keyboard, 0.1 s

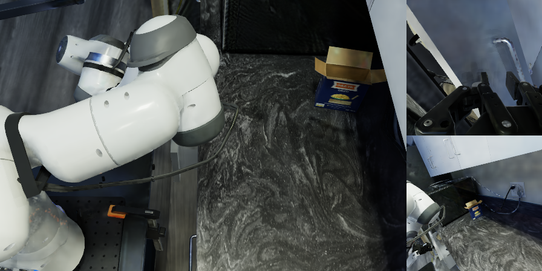R -108 1052 815, 67 72 17, -71 56 44, 30. Camera 981, 0 84 54, 100 0 0

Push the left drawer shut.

> d8 e1
